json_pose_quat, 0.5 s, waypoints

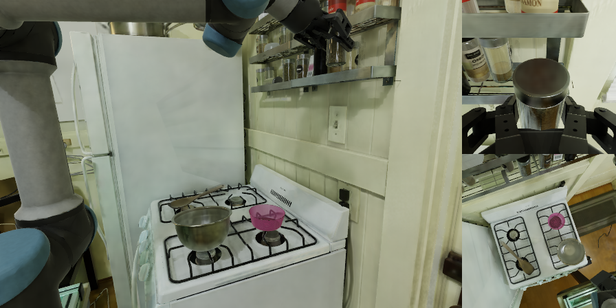R 651 -168 553, 83 -25 -49, -28 -96 0, 40. Camera 86 -476 437, 60 77 -21, 79 -62 -4
{"arm": {"position": [0.651, -0.168, 0.553], "rotation": [0.073, 0.855, -0.124, 0.499], "gripper": 0.040}}

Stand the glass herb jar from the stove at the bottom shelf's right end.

{"arm": {"position": [0.714, -0.186, 0.550], "rotation": [0.073, 0.855, -0.125, 0.498], "gripper": 0.000}}
